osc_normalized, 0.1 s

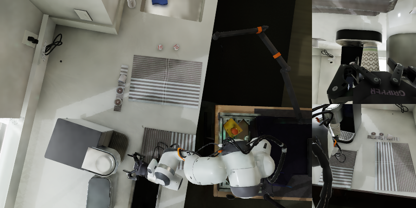R 675 55 103, 89 -22 -40, 24 97 0, 88. Camera 508 -186 1429, 0 -8 -100, -100 -4 0

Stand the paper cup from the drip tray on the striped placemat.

[0.070, -0.013, -0.006, 0.000, 0.000, 0.000, -1.00]
